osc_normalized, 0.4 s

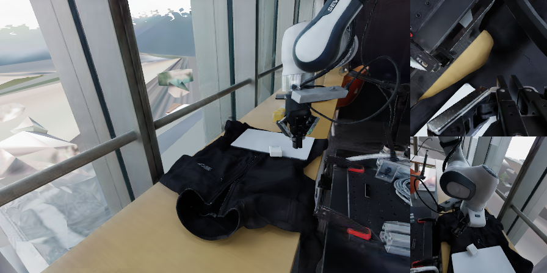R 449 -49 104, -12 13 -99, 70 71 1, 10. Camera 338 575 418, 55 -72 -41, -81 -57 -9

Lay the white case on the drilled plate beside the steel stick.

[0.300, -0.223, -0.086, -0.036, 0.010, -0.411, -0.45]
